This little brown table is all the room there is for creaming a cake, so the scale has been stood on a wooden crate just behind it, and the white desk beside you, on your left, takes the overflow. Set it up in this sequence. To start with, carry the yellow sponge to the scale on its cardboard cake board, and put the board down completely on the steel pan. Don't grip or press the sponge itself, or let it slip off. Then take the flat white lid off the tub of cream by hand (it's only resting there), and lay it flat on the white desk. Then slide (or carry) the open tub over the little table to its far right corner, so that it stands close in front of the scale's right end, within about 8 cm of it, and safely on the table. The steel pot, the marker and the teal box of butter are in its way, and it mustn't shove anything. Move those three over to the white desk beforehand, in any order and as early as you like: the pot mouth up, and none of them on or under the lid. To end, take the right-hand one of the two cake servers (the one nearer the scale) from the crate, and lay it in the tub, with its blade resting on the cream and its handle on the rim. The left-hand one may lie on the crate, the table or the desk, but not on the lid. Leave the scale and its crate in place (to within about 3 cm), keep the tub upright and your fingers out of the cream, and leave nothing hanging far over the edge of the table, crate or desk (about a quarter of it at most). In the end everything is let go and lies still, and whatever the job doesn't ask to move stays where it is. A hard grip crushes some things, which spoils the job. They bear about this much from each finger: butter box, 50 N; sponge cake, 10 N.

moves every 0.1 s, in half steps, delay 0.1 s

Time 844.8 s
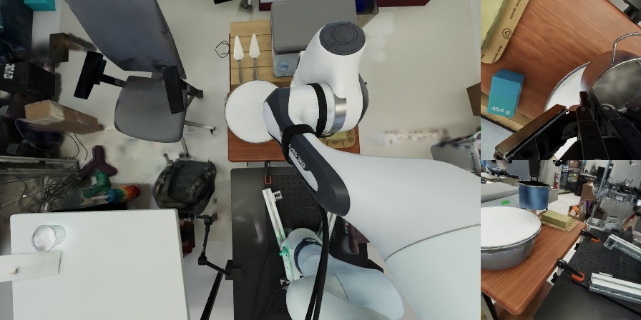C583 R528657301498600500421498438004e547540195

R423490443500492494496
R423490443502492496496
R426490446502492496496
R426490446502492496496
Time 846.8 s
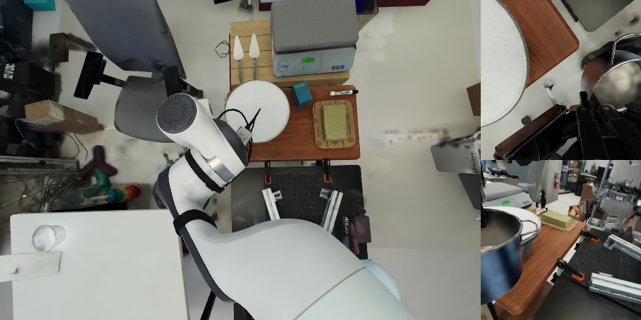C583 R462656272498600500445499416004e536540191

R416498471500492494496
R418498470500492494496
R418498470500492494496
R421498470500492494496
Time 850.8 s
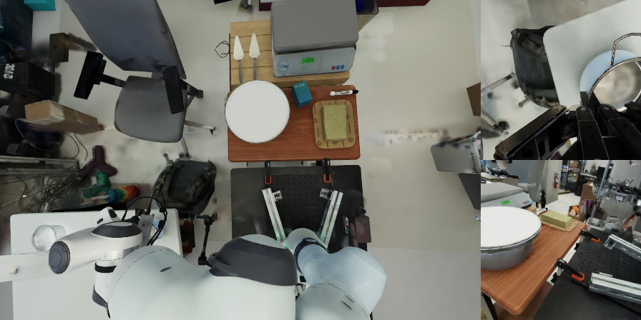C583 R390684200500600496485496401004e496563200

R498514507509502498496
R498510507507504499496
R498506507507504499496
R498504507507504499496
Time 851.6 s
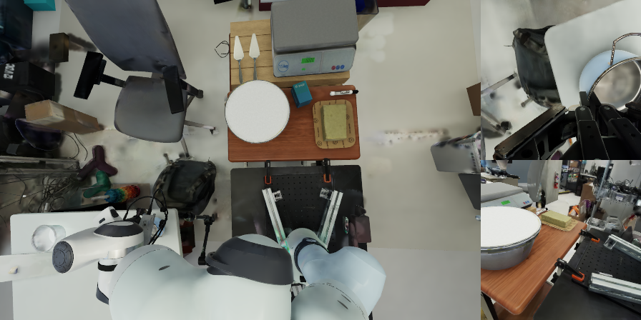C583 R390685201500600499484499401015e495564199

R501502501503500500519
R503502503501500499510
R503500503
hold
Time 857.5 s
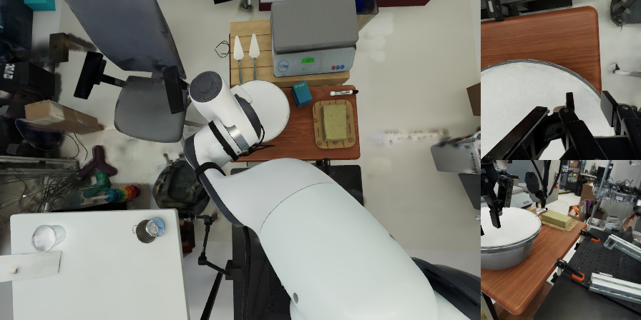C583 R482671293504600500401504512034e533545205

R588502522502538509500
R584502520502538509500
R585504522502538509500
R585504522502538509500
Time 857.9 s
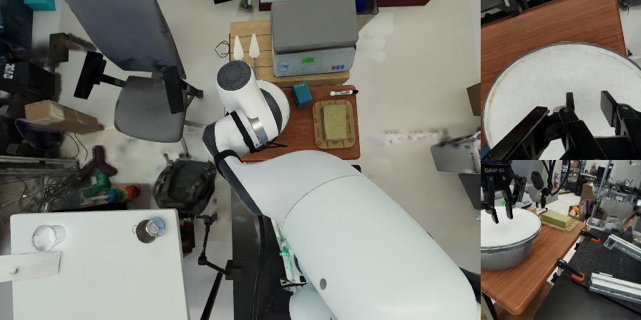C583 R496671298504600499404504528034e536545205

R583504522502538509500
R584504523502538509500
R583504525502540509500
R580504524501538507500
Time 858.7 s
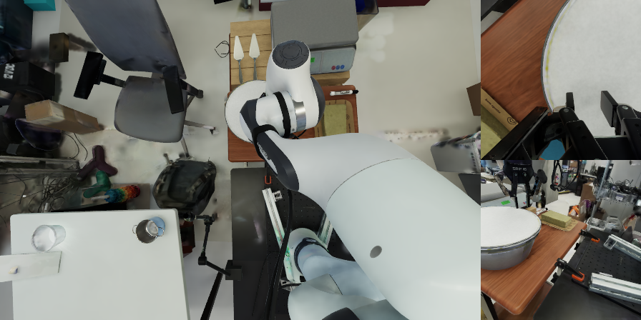C583 R523671307503600499419503559034e541545208

R579512541504538507500
R578514543503538506500
R579514544503538506500
R580514546503538506500
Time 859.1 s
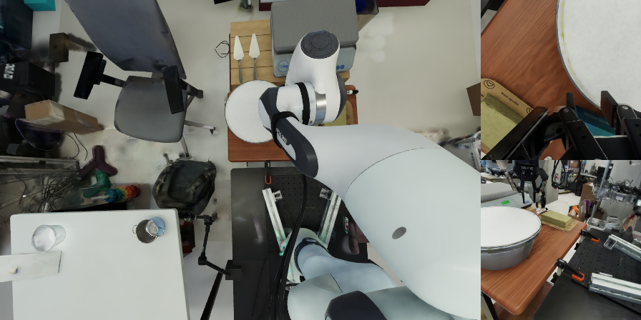C583 R536672312503600499431502572034e543546210

R579514544503536506500
R582514544501536504500
R583514546500536506500
R580514543500536506500
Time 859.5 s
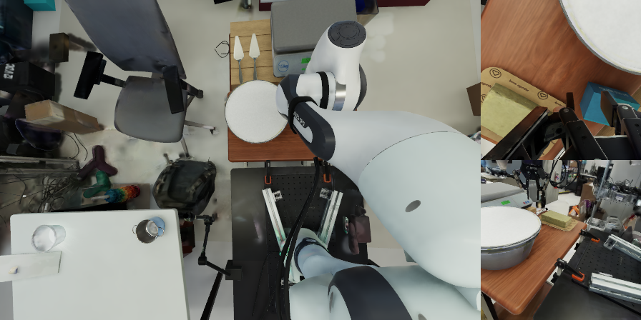C583 R549672318503600500443501582034e545548214

R582514544500536506500
R583514543500536506500
R582514542500534506500
R582514542500534506500
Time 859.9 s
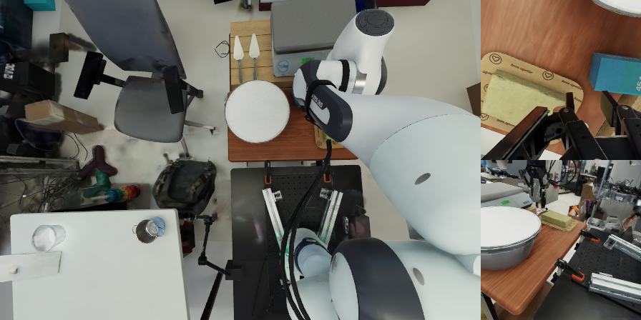C583 R562673323502600500457501590034e547551219

R583514543500534506500
R580514543500532506500
R585516544500532506500
R586516546500532506500
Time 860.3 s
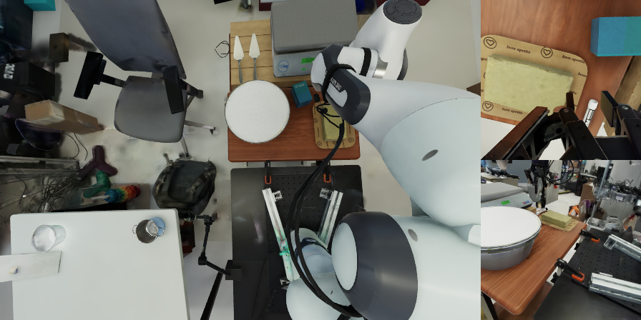C583 R575673328502600500470501596034e549554224

R585518544500530506500
R585524544500528506500
R583530546500528506500
R582534544501526504500
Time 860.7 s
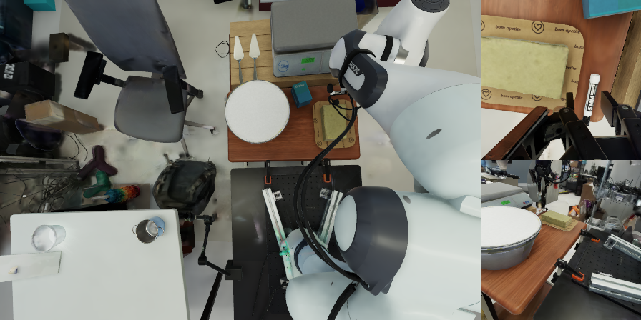C583 R588674333502600500483501599034e553559230

R577544546501522504500
R569548540501518504500
R558550536500514506500
R548546532500512506500
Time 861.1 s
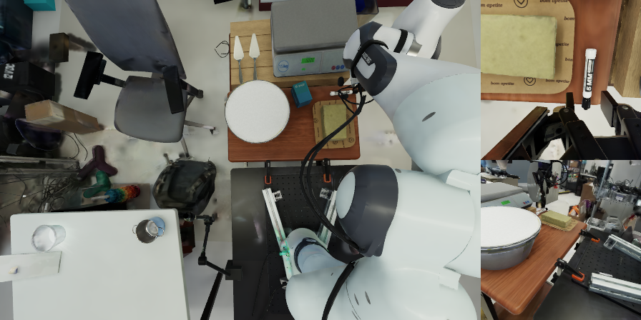C583 R598679338503600499491501600034e556566236

R536536527500510506500
R526532522503508506500
R522530518503506506500
R518528513503506506500
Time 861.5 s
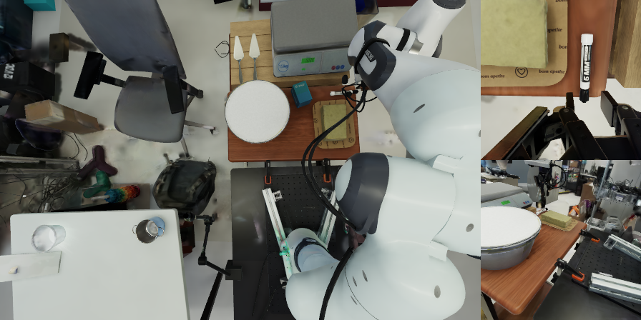C583 R603683341503600499493502600034e558571240

R518526513503506506500
R517526512502506509500
R517526512502504509500
R515526511502504509500
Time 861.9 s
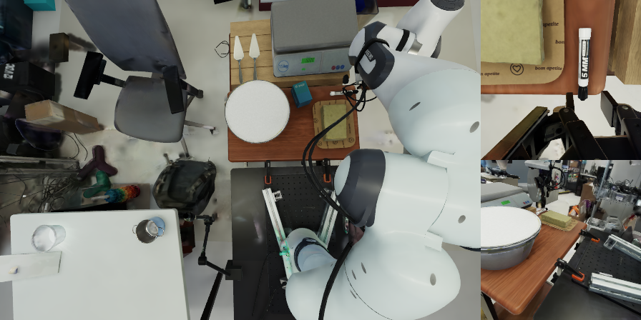C583 R605686342503600499494502600034e559573241

R511522509504504507500
R507518507504502507500
R503514506504502507500
R501512507504502507500
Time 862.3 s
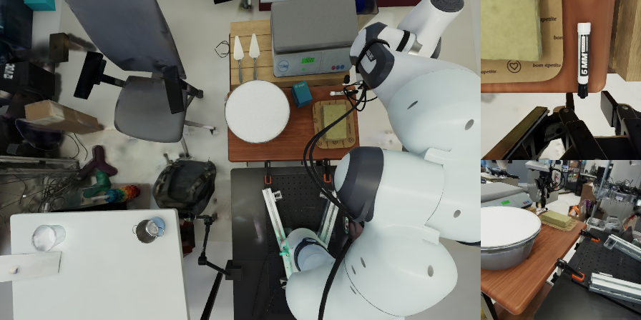C583 R607687342503600498495502600034e560575242

R501512507504502507500
R503512506502502509500
R503512503503500506500
R503508503
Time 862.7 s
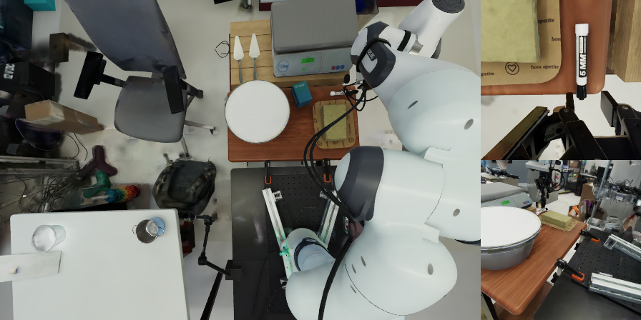C583 R607688343501600499496501600034e560575243

R500504503
R497500503
R497498503
hold
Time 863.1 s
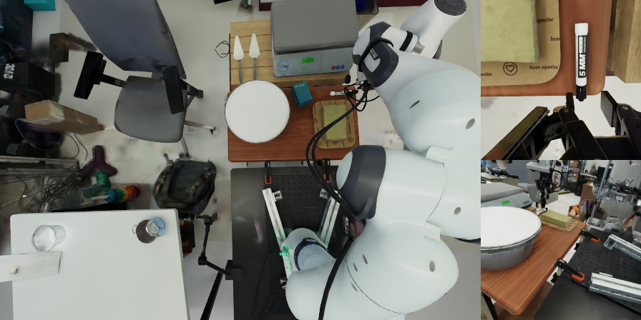C583 R607689343500600500496500600034e561576243

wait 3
R500522500
R500546500
R499570501
R499580501
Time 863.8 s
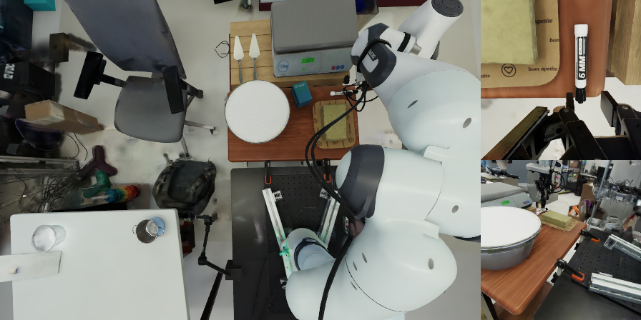C583 R607692343500600500495500600034e561578244

R500576503
R503564503
R503544506
R501532507
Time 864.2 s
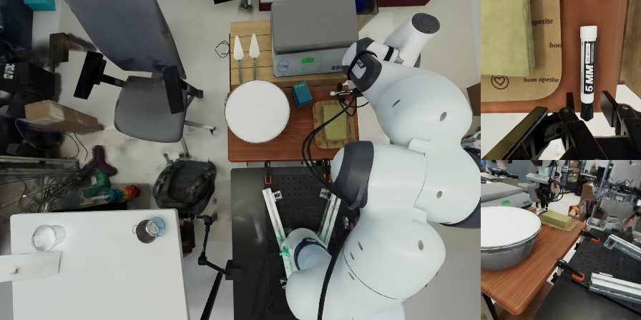C583 R606703342501600499496501600034e561582246

R501524507
R501522507
R501522507
R501522507
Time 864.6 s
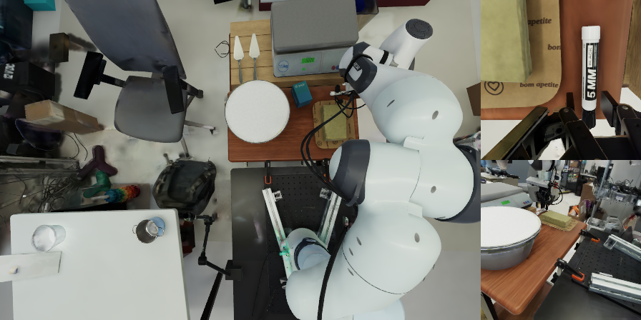C583 R606706343500600499496501600034e561585248

R503522506
R503518506
R503514506
R503510506
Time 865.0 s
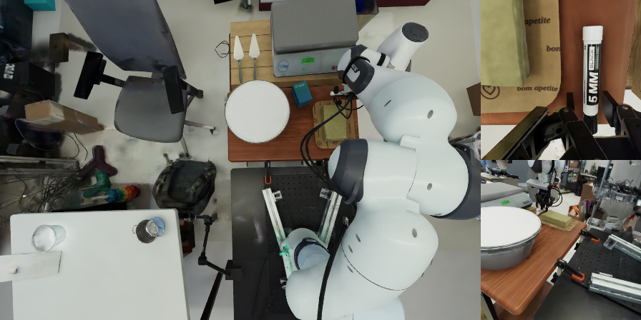C583 R606709343501600499496501600034e562586248

R501506507
R500504506
R500504506
R501504504501500501466
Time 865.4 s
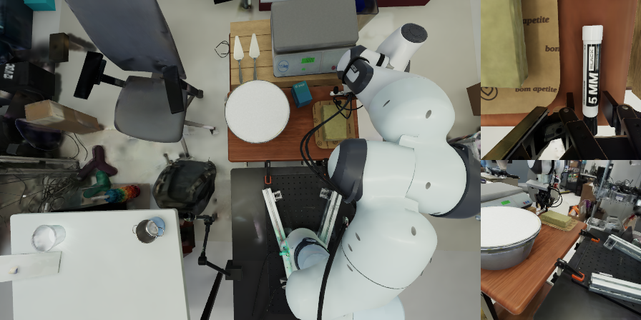C583 R606709343501600499496501600034e562587248

R501504504501500501466
R503504503501500501469
R501502501500500500479
R501502501500500500484
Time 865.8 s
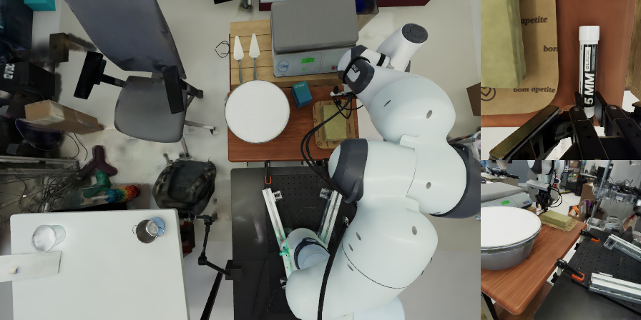C583 R606710343500600500496500600016e562587248

R500502500500500500484
R500502500500500500484
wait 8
R499478499
R499456499
R489416494500496500490
R476376486500492500490
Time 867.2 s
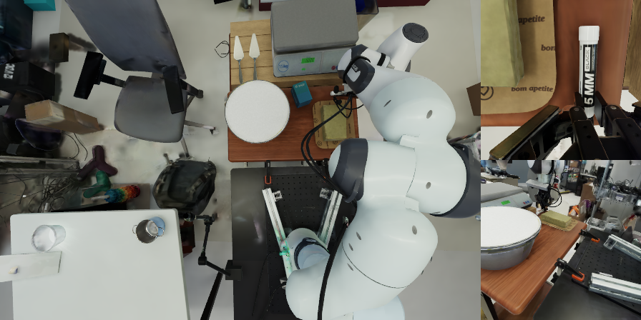C583 R606708345500600501495499600016e562585248

R446360465497482500490
R419358442494474500490
R429396435492480497490
R418408420492476497490
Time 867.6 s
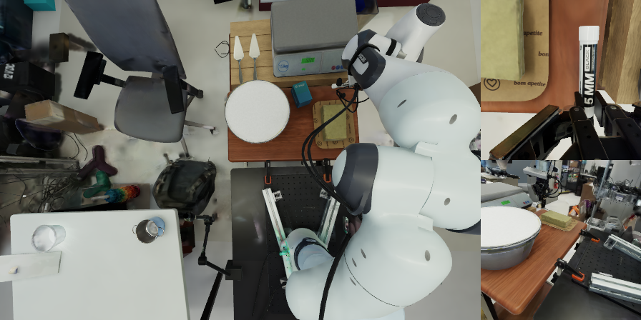C583 R598691346498600504486496599016e559576243

R414414413490472495490
R405408406492466494490
R396398402493464495490
R424418415494474497490
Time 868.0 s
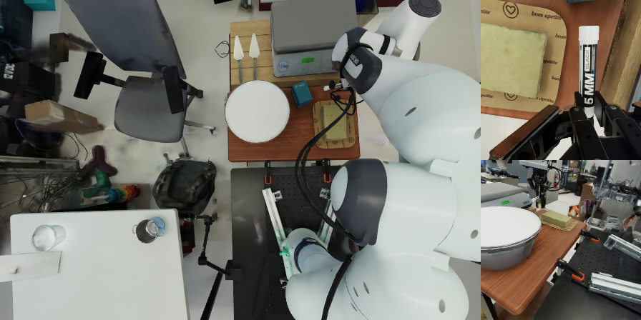C583 R585681340499600502472498596016e554565235

R424416415494474497490
R423416411494470497490
R409410407494466497490
R393404405496464496490
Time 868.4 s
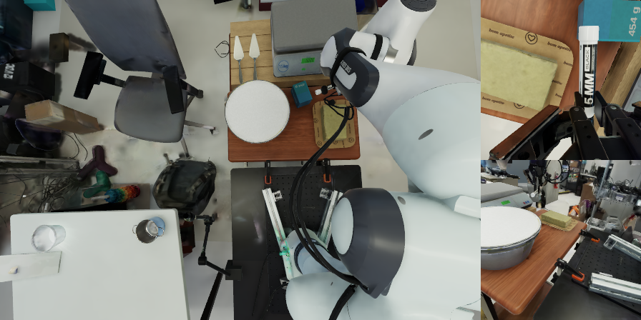C583 R573671334499600502459498591016e550556226

R396414405496466496490
R405428408496468496490
R419442412496472496490
R424456415496474496490
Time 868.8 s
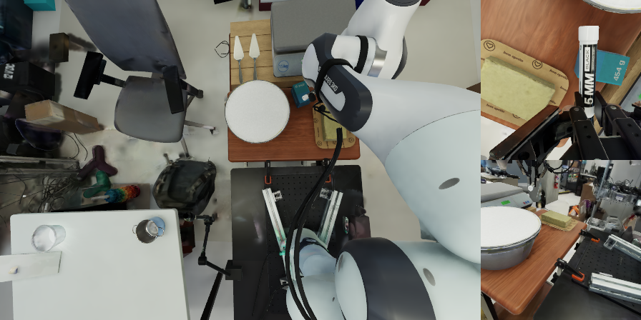C583 R556661326498600502445498583016e548549216

R427464418496474496490
R425470419496474496490
R424476420496474496490
R425480422497474494490
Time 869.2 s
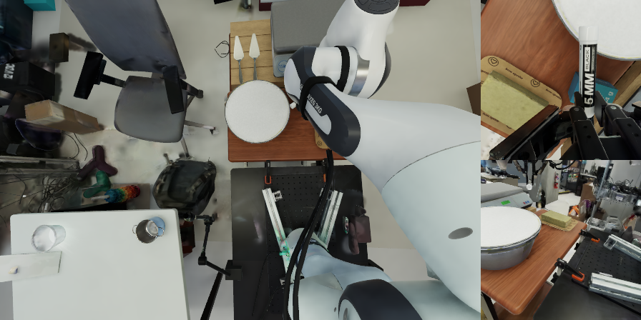C583 R543658319498600501435498576016e546545209

R427482423497474494490
R428484425497474494490
R428486428500474494490
R429486429500474494490
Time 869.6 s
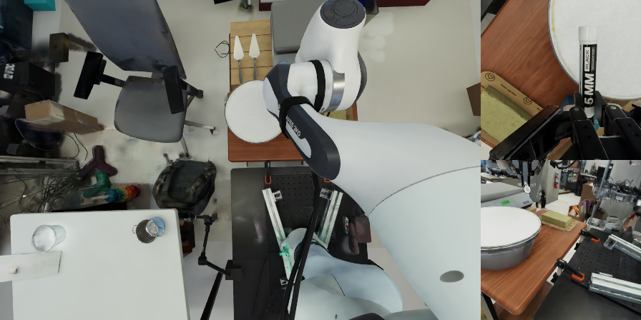C583 R529658312498600500426499567016e545543204

R431486431500474494490
R431488434503474494490
R432488435503474494490
R430488436503474494490
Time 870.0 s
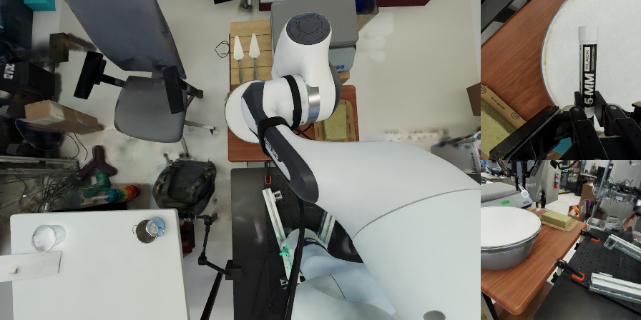C583 R515658305498600499418499557016e543542200

R432488438503474494490
R432488441503474494490
R433488442503474494490
R433490442503474494490
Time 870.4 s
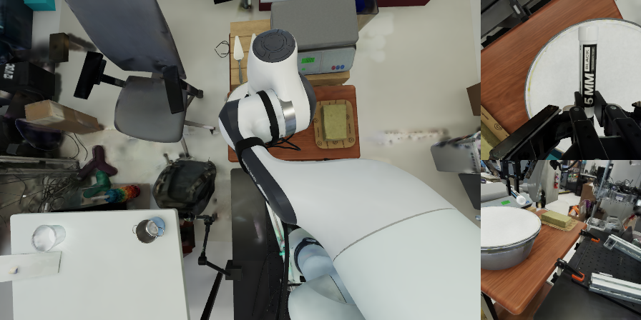C583 R501657298498600498411499546016e542541198

R434490444506474495490
R436490445506474495490
R436490445506472495490
R437488447506472495490
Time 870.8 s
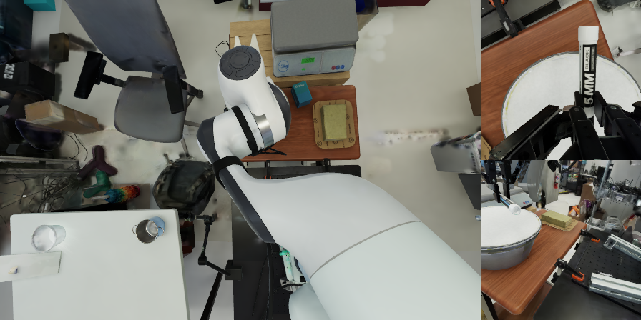C583 R488658291498600498406499534016e539541196

R437488447506474495490
R436488448503474494490
R435490451503474494490
R433490453505474493490
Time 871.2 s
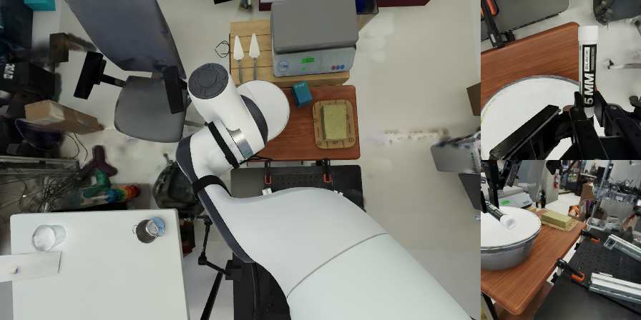C583 R475657284498600498402498522016e537541195

R431490458505474493490
R429492462505474493490
R428494463503472494490
R428496466503472494490
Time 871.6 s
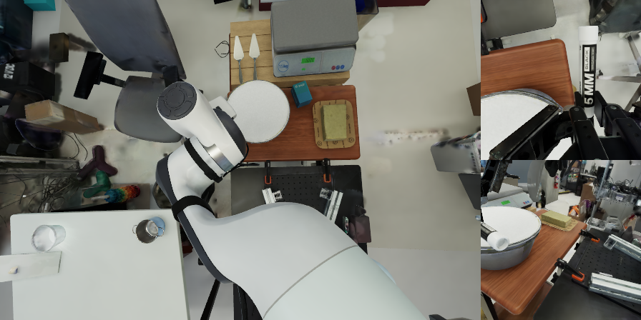C583 R462657276497600499400498509016e535541195

R428496466503474494490
R426496467505474493490
R426496467505474493490
R426496467503474492490
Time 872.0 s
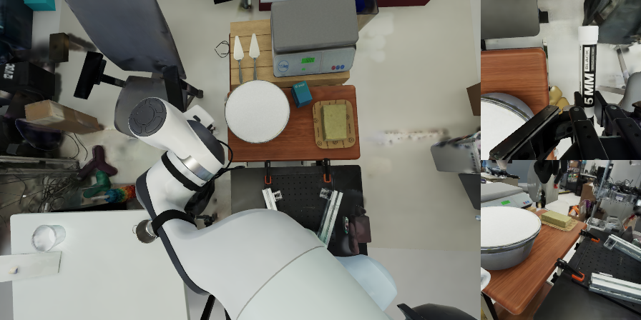C583 R449657270497600499400497496016e531543196

R425496466503474492490
R426496464503474492490
R429494465503474492490
R432494459503474492490
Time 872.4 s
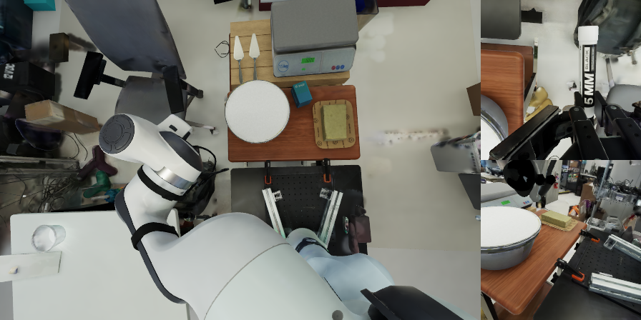C583 R436657263496600499401496483016e526544198

R434494455503474492490
R435494454503474492490
R440494449503474492490
R441494445505474490490
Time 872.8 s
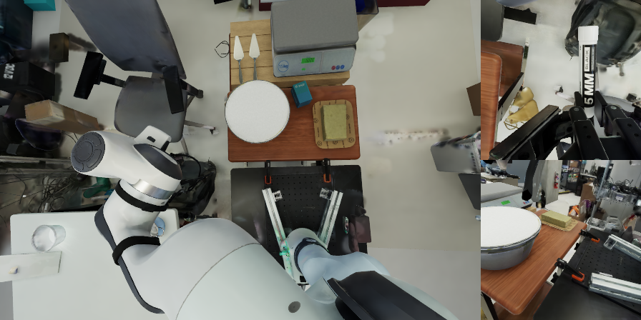C583 R424657255496600498404496471016e522546199

R444494445506474492490
R446494441506474492490
R449494438506474492490
R453494437506474492490
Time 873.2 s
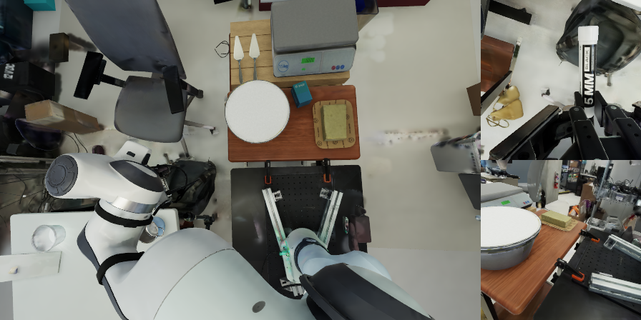C583 R413657244497600498409496459016e517548199

R457494436506474492490
R462496432506474492490
R463496431506472492490
R475494447506478492490
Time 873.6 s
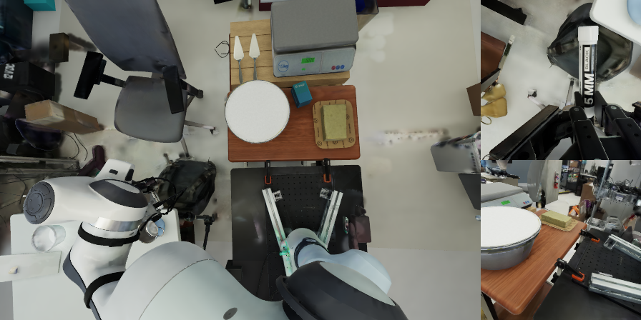C583 R405657232497600497415496448016e514550198

R477494445507478493490
R477494442507478493490
R474496434507476493490
R481496444507480493490
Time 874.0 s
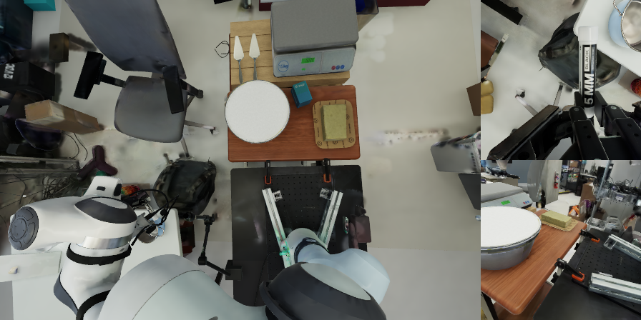C583 R399657221497600496421496439016e511551196

R480500443507480493490
R478502441509480492490
R474504434510478493490
R480504445509482495490
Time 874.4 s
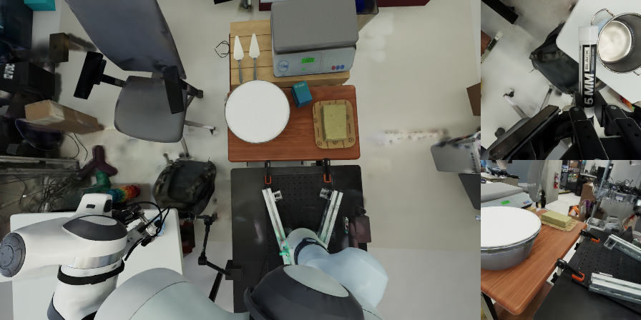C583 R395658210498600496428496431016e508552195

R478510444509482495490
R477516445509482495490
R473520438509482495490
R475518449509484495490
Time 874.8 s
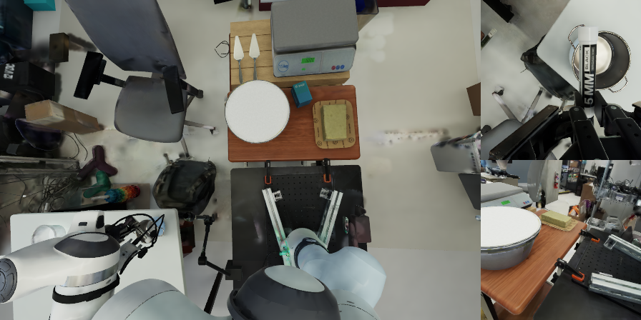C583 R390660199498600496434496425016e504554193

R474524448509486495490
R472528447510488496490
R470534441510488496490
R475530452510490496490
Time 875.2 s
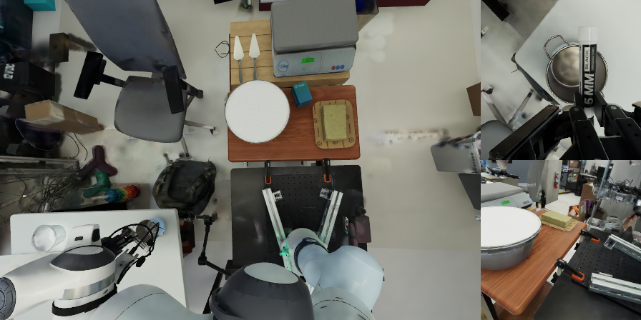C583 R386665188499600496440496420016e500557192

R471532451509492498490
R467534449510492499490
R463540442510490499490
R468534451510492499490
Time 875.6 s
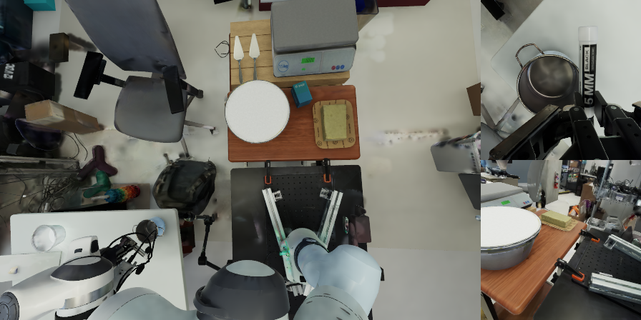C583 R382670179500600496446497416016e494562191

R467538449510492502490
R464540449510492502490
R461542443510492502490
R465536453511494500490
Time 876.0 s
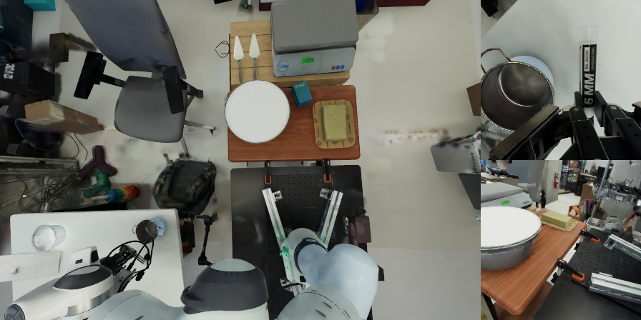C583 R378676169501600495451496413016e489567189

R469548461511496500490
R473556473511496500490
R477558483511498500490
R478556491511498500490
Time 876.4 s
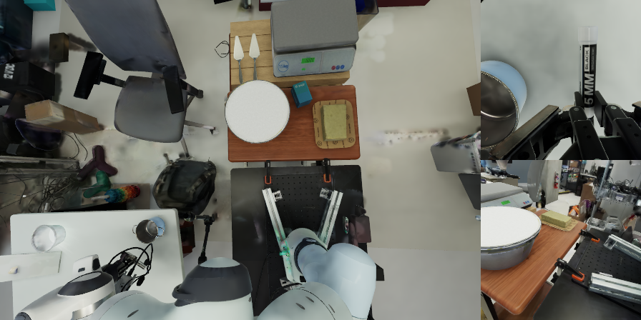C583 R375684161501600495454496411016e484573187

R479546495513500502490
R483528502513500502490
R487522507513502502490
R491516511513502502490
